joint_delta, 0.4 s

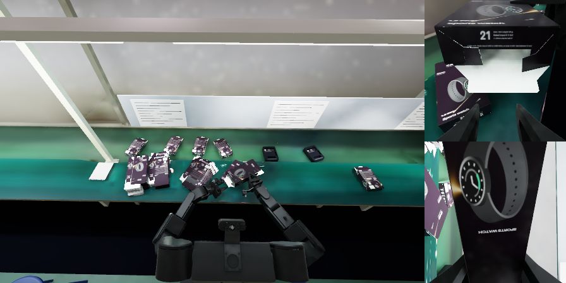R joints -17 36 36 -97 51 0 6, 503 -165 185, 90 44 -1, 1 0 100, 41. L joints 21 -17 -31 87 30 -33 -24, 458 -9 136, 46 -85 -27, -88 -48 1, 38. Camera -100 66 1247, 64 0 -77, 1 -100 0

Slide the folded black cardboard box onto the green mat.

R500500500500500500500498 L506501510534531511458501
